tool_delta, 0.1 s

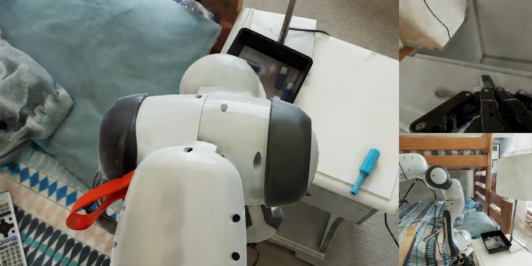R 166 1109 342, 61 77 18, -72 43 55, 0. Camera 1123, 0 91 41, 100 0 0

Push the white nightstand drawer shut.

R515484482502509492499
